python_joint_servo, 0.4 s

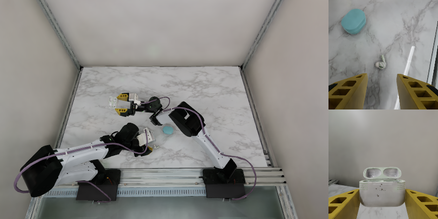R joints 49 146 89 79 -43 4, 325 225 180, -4 96 28, 98 -1 19, 59. L joints -47 64 20 -5 16 14, 146 62 63, 20 -66 -72, -94 -34 5, 40. Camera -167 -6 951, 51 -1 -86, -1 -100 1
right.servo_j([0.849, 2.549, 1.559, 1.384, -0.748, 0.064])
right.gripper.move(0.059)
left.servo_j([-0.828, 1.113, 0.353, -0.090, 0.282, 0.250])
left.gripper.move(0.040)

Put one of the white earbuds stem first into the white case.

right.servo_j([0.844, 2.618, 1.609, 1.341, -0.798, 0.052])
right.gripper.move(0.054)
left.servo_j([-0.829, 1.181, 0.308, 0.045, 0.274, 0.315])
left.gripper.move(0.041)
